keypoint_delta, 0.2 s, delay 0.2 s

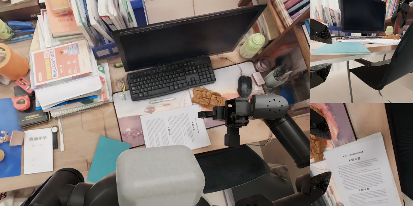R 237 1004 153, -26 96 5, -96 -27 4, 70. L -286 1108 -173, 49 22 84, -11 97 -20, 43. Camera 1118, 0 98 21, 100 0 0

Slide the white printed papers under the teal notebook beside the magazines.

R477556480510501496502504460 L498500499498496502498505500
